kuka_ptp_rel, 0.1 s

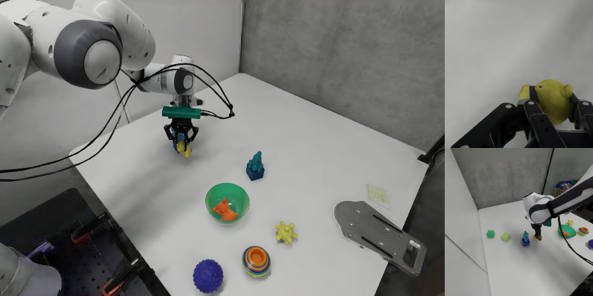R joints 11 53 10 -84 -16 113 -15, 576 180 106, -33 -22 -92, -68 73 7, 32. Camera 195 -399 750, 53 49 -69, 69 -72 2

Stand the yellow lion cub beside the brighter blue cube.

PTP_REL {A1 0.01, A2 0.35, A3 0.01, A4 0.21, A5 0.02, A6 0.18, A7 0.14}
GRIP(0.4)
